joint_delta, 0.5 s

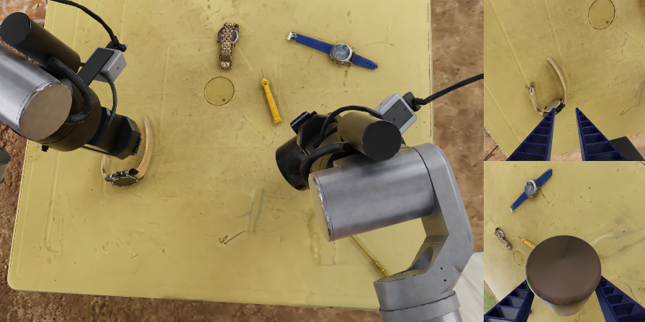R joints -26 -18 29 -94 -30 71 -25, 388 -34 79, 33 34 -88, -41 -79 -46, 73. L joints -9 15 -1 -113 19 107 73, 287 236 92, 9 -5 -99, 9 -99 6, 33. Camera 208 -144 855, 15 26 -95, 38 -90 -19

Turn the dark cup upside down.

R596424648395742275392484 L486546464525546489444499
